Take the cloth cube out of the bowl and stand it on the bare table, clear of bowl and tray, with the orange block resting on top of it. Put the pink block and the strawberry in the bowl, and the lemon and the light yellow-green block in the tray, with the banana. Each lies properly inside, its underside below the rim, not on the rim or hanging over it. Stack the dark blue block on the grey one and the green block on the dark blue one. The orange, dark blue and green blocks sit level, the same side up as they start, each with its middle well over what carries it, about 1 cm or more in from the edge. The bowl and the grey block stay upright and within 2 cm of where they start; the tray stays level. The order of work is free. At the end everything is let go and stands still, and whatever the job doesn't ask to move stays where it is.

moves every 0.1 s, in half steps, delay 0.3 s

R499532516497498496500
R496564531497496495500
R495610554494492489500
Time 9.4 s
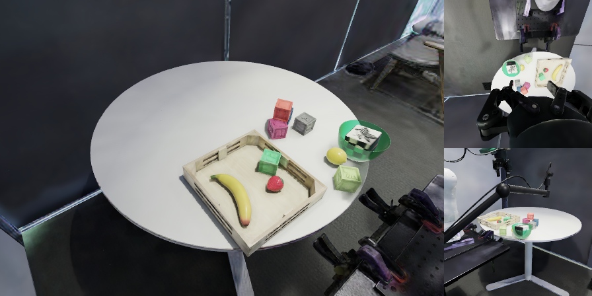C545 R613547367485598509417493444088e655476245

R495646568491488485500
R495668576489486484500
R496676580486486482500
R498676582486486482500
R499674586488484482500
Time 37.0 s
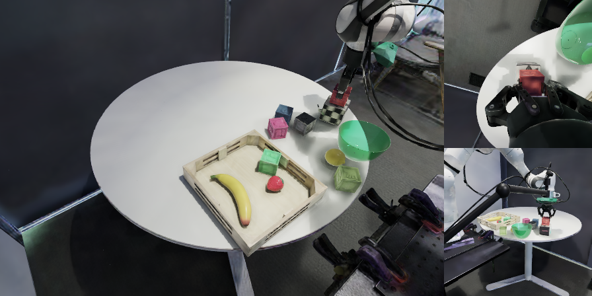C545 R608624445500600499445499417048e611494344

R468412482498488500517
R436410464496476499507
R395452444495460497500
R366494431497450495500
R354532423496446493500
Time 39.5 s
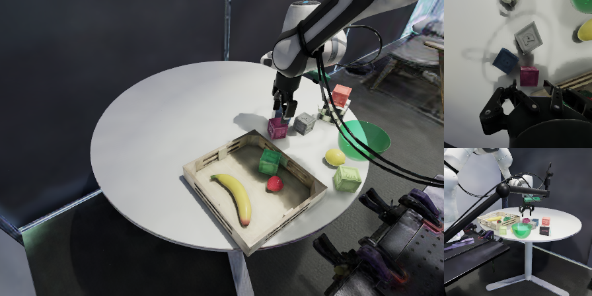C545 R550633423500600499517499401074e595496339

R501494494
R501496494
R501496494
R501496494
R503496493
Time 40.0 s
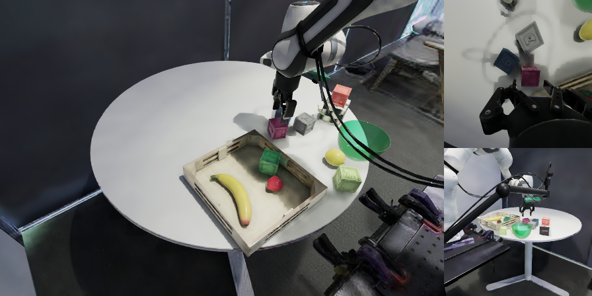C545 R550633423500600500516500401074e595497339

R503496495
R505496495
R503496495
R503496495
R501496496
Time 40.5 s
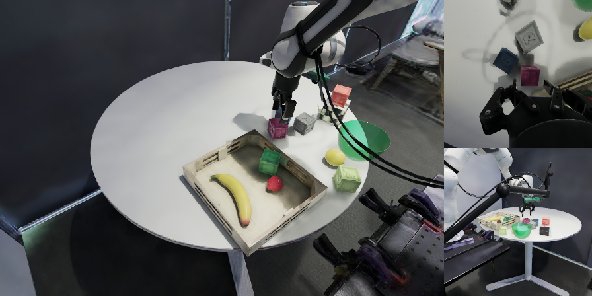C545 R550633423500600500516499401074e595497339

R501498496
R501498496
hold
hold
hold
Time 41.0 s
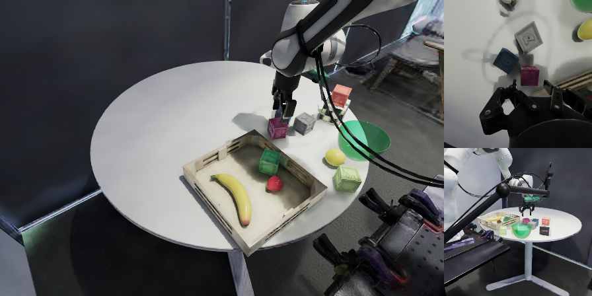C545 R550632423500600499516499401074e595496339

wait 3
R500526502
R500552502
R502566502
R500572502
R497558507
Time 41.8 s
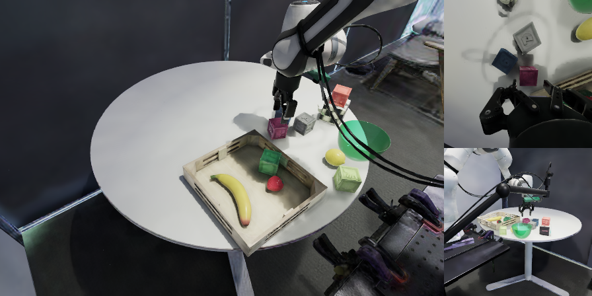C545 R550632422501600499516499401074e595496339

R494540511
R491524514
R489516516
R489514516
R489514516
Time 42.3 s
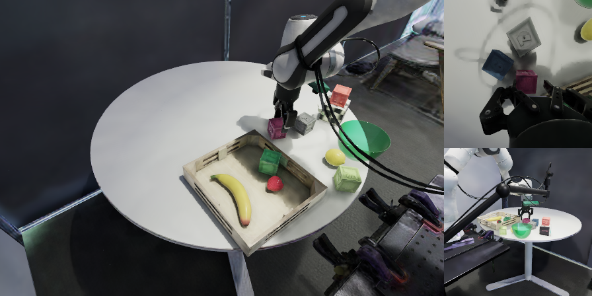C545 R552640420502600498516497401074e594499341

R491514514
R492514512
R494510509
R495506505
R496500503
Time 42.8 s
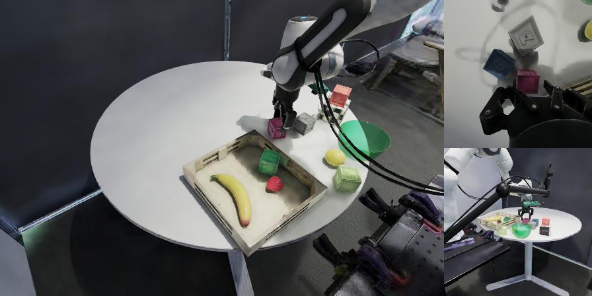C545 R551641421501600499516499401074e594500341

hold
R500496498
R499498496
R501498496
R501498496
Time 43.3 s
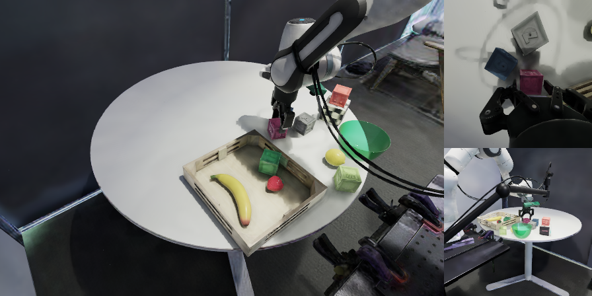C545 R551642422501600500516500401074e593502342

R504498497
R504498497
R504498497
R501498496
R501498496
R501498496
R501498496
R501498496
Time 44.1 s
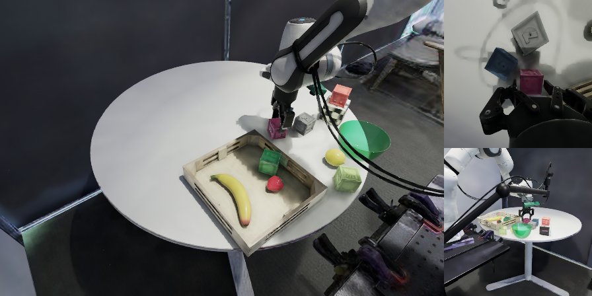C545 R550642422500600500515500401074e593502342

R501498496
R504498497498500498460
R504498497498500498460
R504498497498500498460
R502498500500500500460
R502460498500500500460
R503426495500500500460
R505390495500500500460
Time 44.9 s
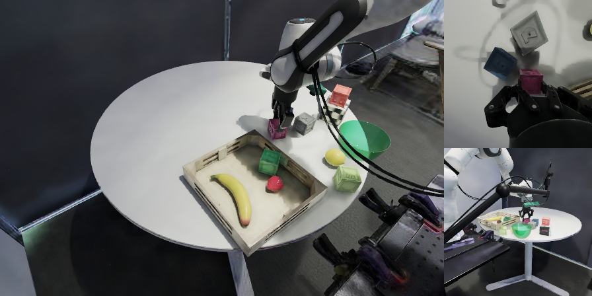C545 R550642422500600499516499401052e593502342

R505368493500500500460
R508396490
R510436488
R510476488
R509500492
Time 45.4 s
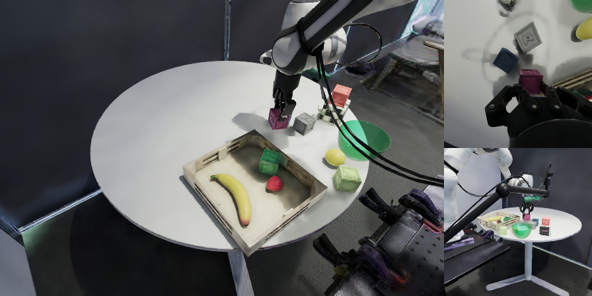C545 R550629423500600499515499401048e596495339

R507506495
R504502501
R499498506
R498496509
R497496507
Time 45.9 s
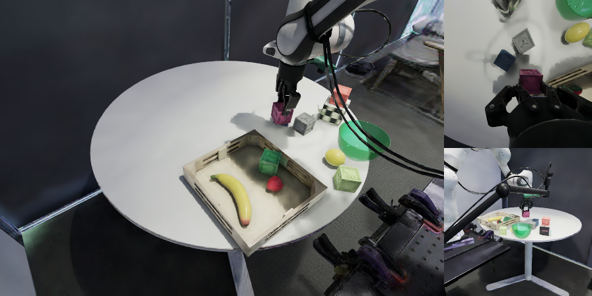C545 R551624420500600498516498401048e598491335

R497496507
R497496507
R499498504
hold
hold
hold
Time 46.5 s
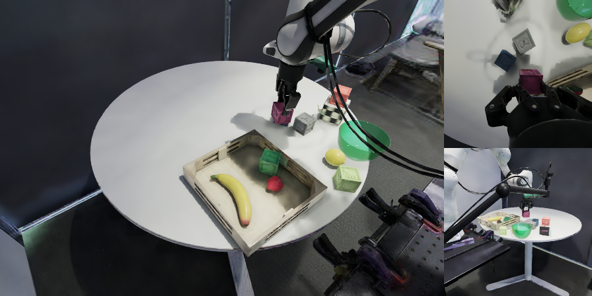C545 R551623421500600499516499401048e598491335

hold
R525486491500506500490
R549472482500512500490
R566460473500516500490
R580456462500518500490
R587458454500520500490
R585464448498520502490
R587468446498520502490
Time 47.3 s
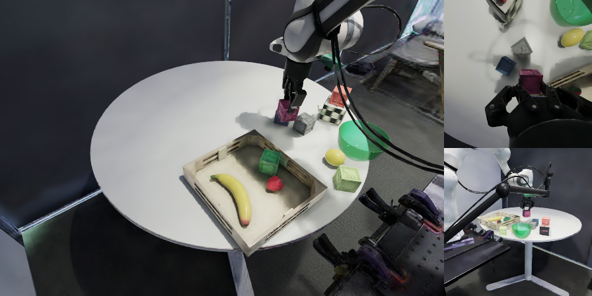C545 R555621421501600499511499401048e599488334

R587472446498522502490
R584474449501522504490
R582476449501522504490
R582478449501522504490
R580478449499522504490
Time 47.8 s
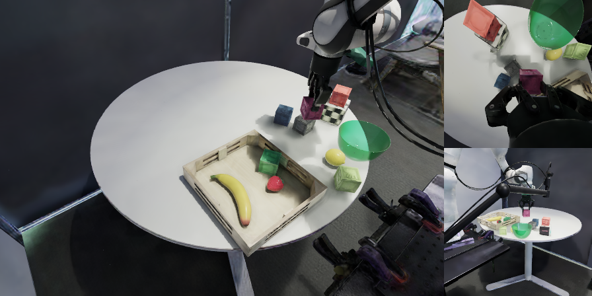C545 R574615415502600499497499400048e607479326

R580482451501522504490
R580484453501522506490
R578488454501522506490
R579498458501522506490
R580508462501522506490
